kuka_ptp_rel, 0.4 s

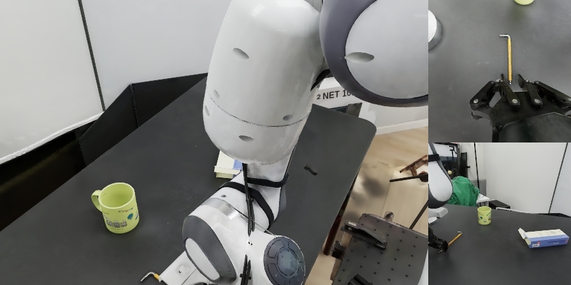R joints 20 21 -6 -149 -157 162 -2, 376 82 20, 47 -4 -88, -11 -99 -1, 40. Camera 147 381 751, 42 -66 -63, -85 -53 0

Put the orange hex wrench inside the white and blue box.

PTP_REL {A1 -0.53, A2 0.00, A3 0.47, A4 -0.06, A5 0.26, A6 -0.11, A7 -0.42}
GRIP(39.7)
